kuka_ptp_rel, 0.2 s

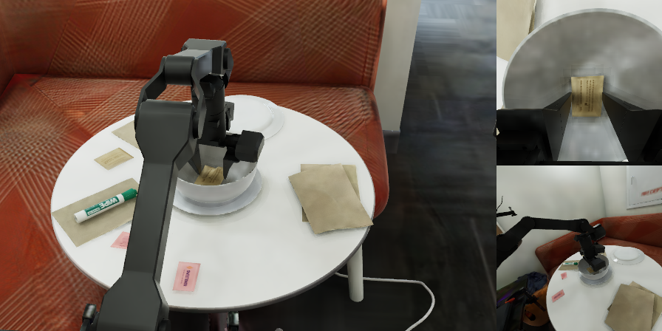R joints -4 150 127 -65 0 7, 503 -37 38, 3 0 -100, -20 -98 0, 46. Camera -437 -162 790, 79 5 -62, 6 -100 0

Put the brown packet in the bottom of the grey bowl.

PTP_REL {A1 -0.12, A2 1.21, A3 0.66, A4 -0.20, A5 -0.32, A6 -0.14}
GRIP(44.1)
